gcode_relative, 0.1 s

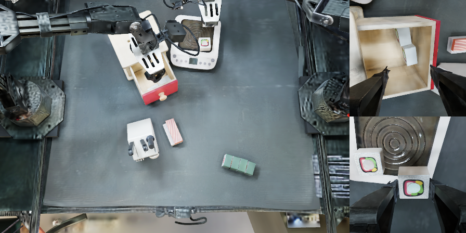R 265 -89 92, 1 -1 -100, 100 2 1, 36. L 73 84 122, -17 -16 -97, -88 -41 22, 50. Camera -282 14 964, 26 1 -97, -1 -100 -1

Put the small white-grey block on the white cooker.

T1 G91 G1 X1.7 Y0.5 Z-9.6 A0.0 B0.0 C0.0 S29.6
T2 G91 G1 X0.9 Y-6.8 Z-7.0 A-0.4 B-0.1 C0.0 S43.9
